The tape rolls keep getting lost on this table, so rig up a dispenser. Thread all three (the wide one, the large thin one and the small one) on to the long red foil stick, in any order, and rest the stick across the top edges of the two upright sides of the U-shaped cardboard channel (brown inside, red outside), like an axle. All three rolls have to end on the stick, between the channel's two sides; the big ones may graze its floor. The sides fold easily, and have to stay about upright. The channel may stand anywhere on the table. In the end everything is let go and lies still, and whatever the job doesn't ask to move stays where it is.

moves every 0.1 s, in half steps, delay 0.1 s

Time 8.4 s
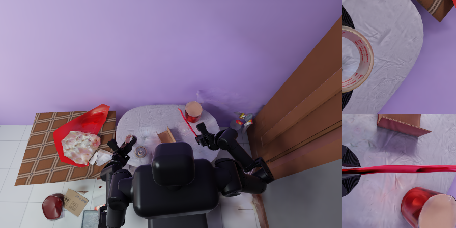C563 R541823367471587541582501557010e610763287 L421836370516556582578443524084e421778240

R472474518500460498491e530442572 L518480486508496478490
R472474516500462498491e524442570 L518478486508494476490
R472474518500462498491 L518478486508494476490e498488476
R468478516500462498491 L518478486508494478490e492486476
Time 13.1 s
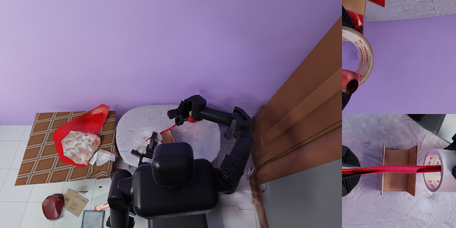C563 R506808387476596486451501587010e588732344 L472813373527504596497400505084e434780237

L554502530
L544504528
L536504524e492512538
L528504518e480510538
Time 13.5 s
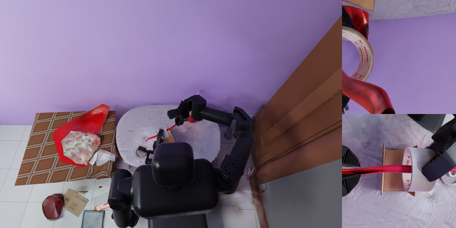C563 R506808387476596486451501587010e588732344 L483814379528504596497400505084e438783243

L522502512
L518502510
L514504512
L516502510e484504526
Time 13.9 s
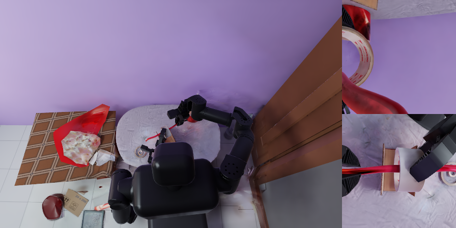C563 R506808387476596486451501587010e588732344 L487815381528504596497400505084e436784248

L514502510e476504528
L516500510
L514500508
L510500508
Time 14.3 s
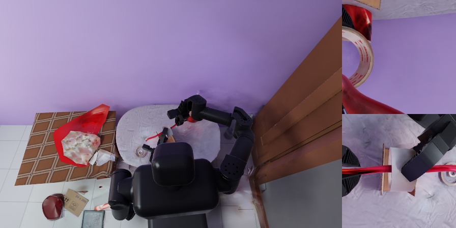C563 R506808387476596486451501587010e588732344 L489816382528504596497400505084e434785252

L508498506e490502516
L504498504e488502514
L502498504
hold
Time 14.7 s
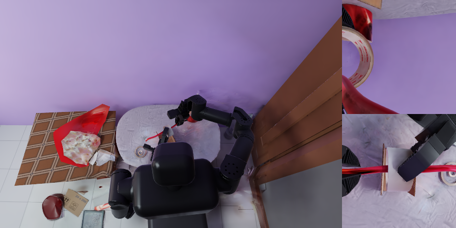C563 R506808387476596486451501587010e588732344 L490816383528504596497400505084e433786254

hold
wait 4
L500500500498500500514
L500500500498500500511
L500498500500500500509
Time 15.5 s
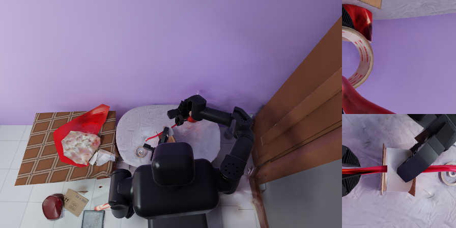C563 R506808387476596486451501587010e588732344 L490816383528504596497400505087e433786254

L500500500500500500505
hold
hold
hold
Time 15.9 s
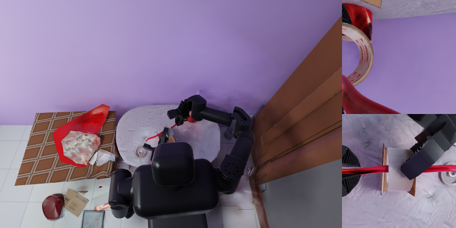C563 R506808387476596486451501587010e588732344 L490816383528504596497400505094e433786254

hold
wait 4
L504502470
L508502440
L510506446
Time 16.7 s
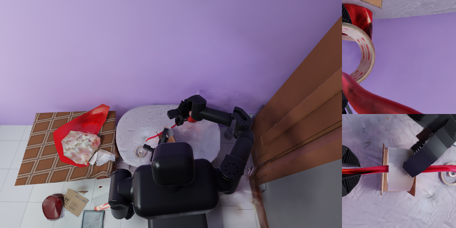C563 R506808387476596486451501587010e588732344 L490815380528504596497400505094e432785252

L506504446500506506500
L500500436504510512500e456482470
L502504436502508512500e460482472
L494506448504514518495
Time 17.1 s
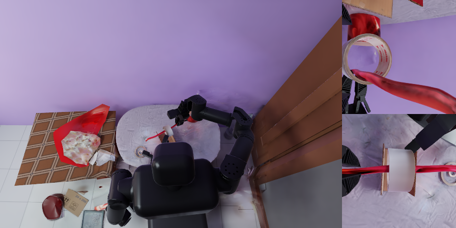C563 R506808387476596486451501587010e588732344 L490816368532504595503400504094e426782245

L482508452506520526495
L462516470508522530491
L456518486508522530493
L450518498510520532490
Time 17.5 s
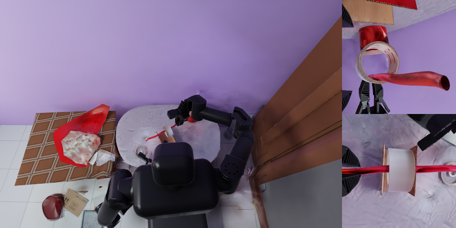C563 R506808387476596486451501587010e588732344 L486819360544508590522402498088e414777244

L450516498510520530493
L450518498508522530490
L450520498508522532493
L450518500510522532490e454470516
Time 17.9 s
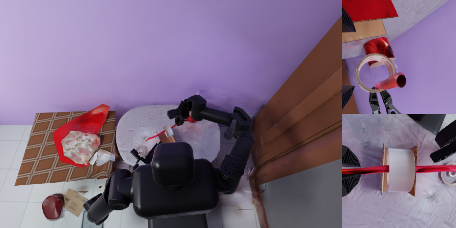C563 R506808387476596486451501587010e588732344 L476823359555514583542410487078e400771249

L450520498508522530493e460472514
L446520498508520530490
L448522498508520530493
L450520498508522530490
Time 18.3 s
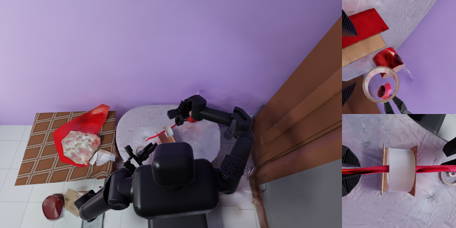C563 R506808387476596486451501587010e588732344 L466828358563522574558422474067e391765252

L450520498510522532493
L448520500510522532491
L450520498508520530493
L450520498508520530490
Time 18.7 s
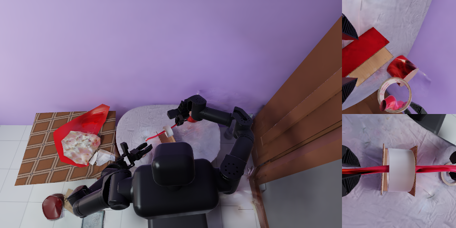C563 R506808387476596486451501587010e588732344 L455832357568533565568439459057e385758257

L452522494508522530493
L450522496508522530490
L450522496506522530493
L450522496506522530490
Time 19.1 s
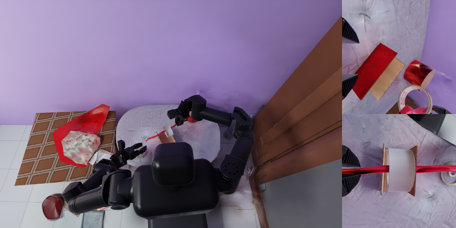C563 R506808387476596486451501587010e588732344 L445837356569545557572458445047e380753261

L450522496508522530493
L450522496508520530490
L450522496508520530493
L454520496506520528491
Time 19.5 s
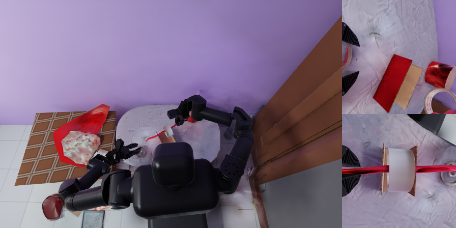C563 R506808387476596486451501587010e588732344 L434841356566557549570478432036e378749264

L462516496504516522493
L470512498504514518495e500498500
L484508498502508510500e502504496
L486506498502504508494
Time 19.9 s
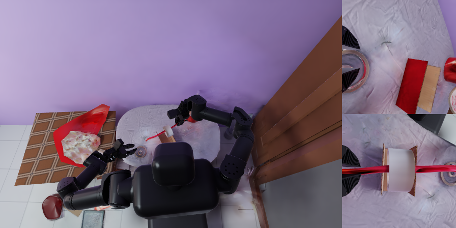C563 R506808387476596486451501587010e588732344 L427844355562565544564491424029e377747265

L486510494502506510495
L484510496502506508500
L488508496502506508500
L490506498502506508500
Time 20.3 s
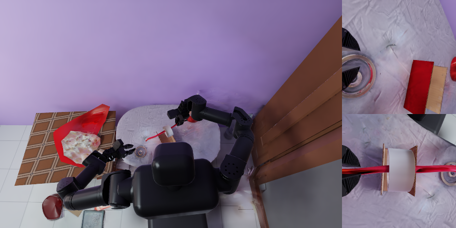C563 R506808387476596486451501587010e588732344 L424846355559568543562496421024e376747265

L490506498502506506500
L488506498502506506500
L492504496500504506500
hold
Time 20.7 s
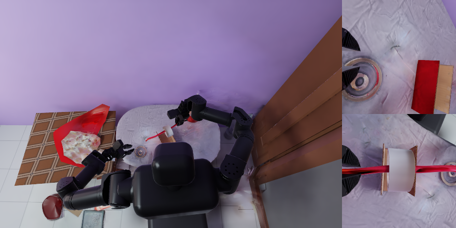C563 R506808387476596486451501587010e588732344 L421847355557571542559500419024e376747265

hold
hold
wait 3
L516518512
L528532520
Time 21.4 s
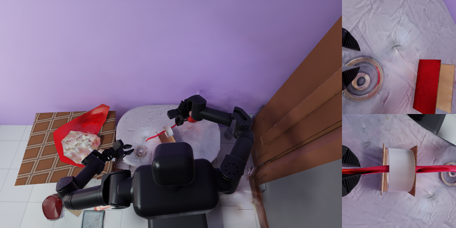C563 R506808387476596486451501587010e588732344 L422847355557571541558501419024e377747266

L530530518
L520524514500500498500
L516520512
L514518510
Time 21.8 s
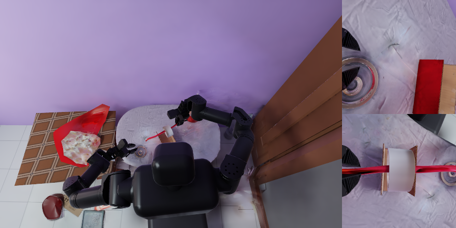C563 R506808387476596486451501587010e588732344 L427853358557571541558501419024e381754268

L512514510
L508510504
L506508502
L506510504
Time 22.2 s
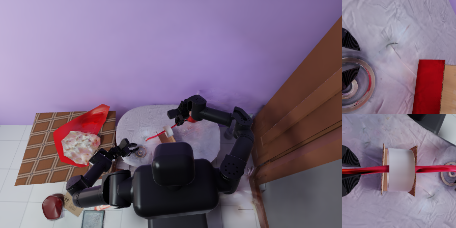C563 R506808387476596486451501587010e588732344 L429855360557571542558501419024e383757269

L510512506
L510512504
L508510504
L504506502
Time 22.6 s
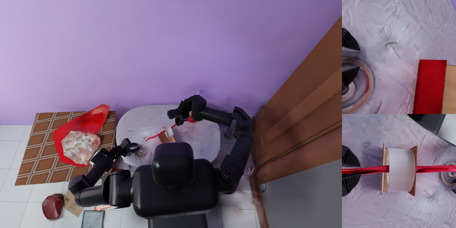C563 R506808387476596486451501587010e588732344 L430857361557571542558501419024e384759270

hold
hold
hold
L500500498500500498489
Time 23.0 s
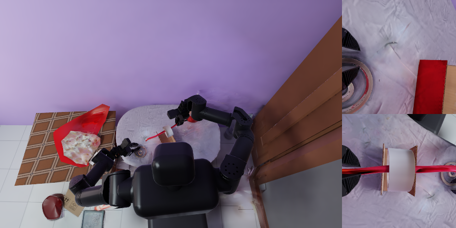C563 R506808387476596486451501587010e588732344 L431858361557571541558501419024e385760270

L502500498500500500489
L502500498500500500479
L502500498500500500484
L498502498500500500491
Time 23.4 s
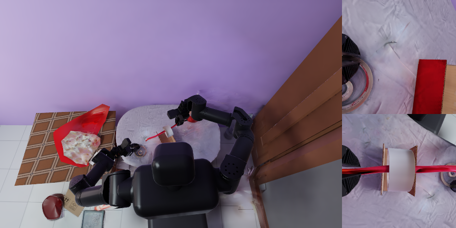C563 R506808387476596486451501587010e588732344 L431858361558570541558500419010e385760270

L498502498500500500491
L500500498500500500491
hold
hold
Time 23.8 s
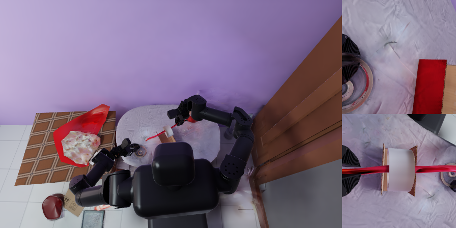C563 R506808387476596486451501587010e588732344 L431858361558570542558501419010e384759270

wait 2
L490464498496490486491
L484428498492480472491
L482436500494478470491
L492460496494480470491
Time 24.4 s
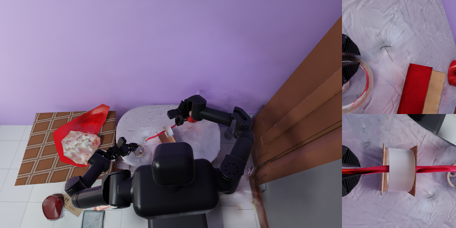C563 R506808387476596486451501587010e588732344 L429849361562564545565489425010e382756267

L496478490492480470491
L494482494492478470491
L496486494492478468491
L496486492492478468491
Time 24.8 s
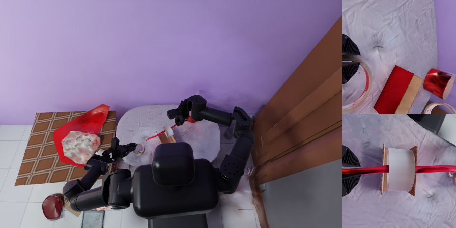C563 R506808387476596486451501587010e588732344 L428844359568552552571469437010e381755263

L494486494492478470491
L496486494494478470491
L496486494494476468491e516516470
L496486492492476468491e518516470
